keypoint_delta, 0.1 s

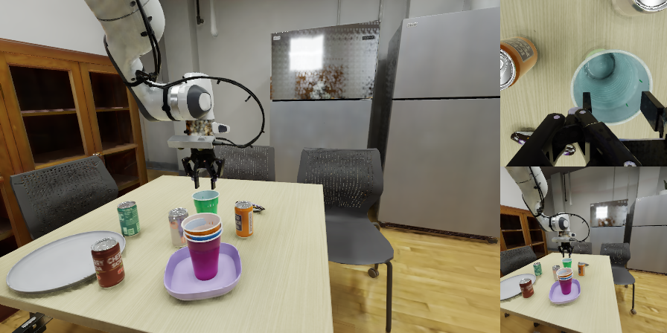R -155 271 760, 0 100 0, -97 0 23, 52. Camera 420, -1 26 96, 100 3 0

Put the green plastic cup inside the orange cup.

R499522498504499499495499501
